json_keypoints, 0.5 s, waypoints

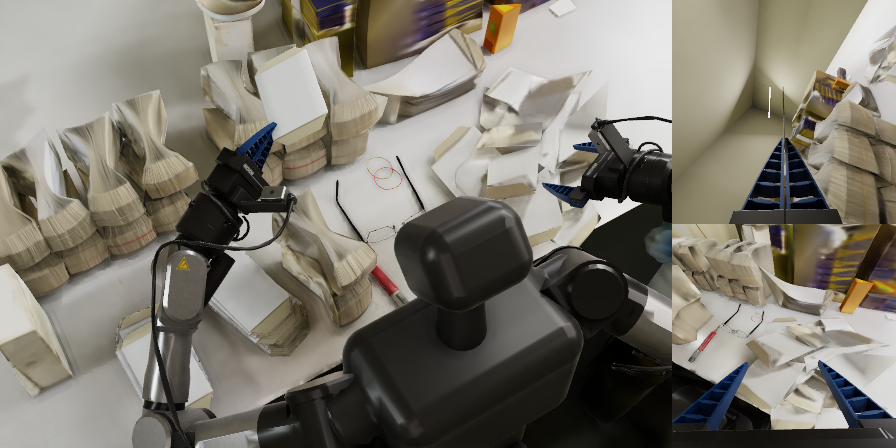R 236 -409 180, 74 32 -59, 37 -93 -4, 101. L 478 54 337, 46 -87 18, -25 -32 -91, 2. Camera -317 385 1667, 39 -23 -89, -50 -87 0
{"right": {"points": [147.6, -447.4, 251.1, 214.0, -352.5, 182.9, 258.9, -464.8, 177.9]}, "left": {"points": [422.8, 159.0, 314.7, 474.9, 51.0, 326.8, 480.2, 58.0, 346.6]}}

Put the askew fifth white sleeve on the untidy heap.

{"left": {"points": [411.0, -36.0, 312.1, 427.6, -155.0, 303.2, 433.5, -153.9, 322.3]}}
